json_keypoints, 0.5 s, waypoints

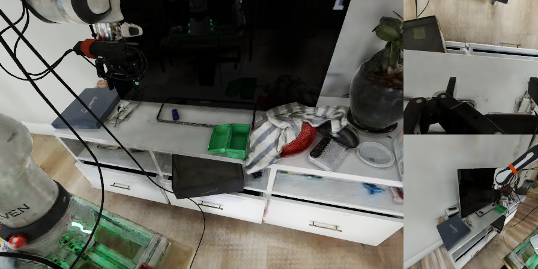R 406 80 296, -19 3 -98, -25 96 8, 87. Camera -34 -463 702, 60 36 -72, 41 -90 -11
{"arm": {"points": [429.3, 75.8, 413.9, 419.7, 28.4, 291.8, 392.8, 131.3, 300.6]}}

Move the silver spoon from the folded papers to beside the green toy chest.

{"arm": {"points": [492.6, 238.1, 296.8, 504.1, 189.0, 175.6, 467.2, 289.1, 178.4]}}
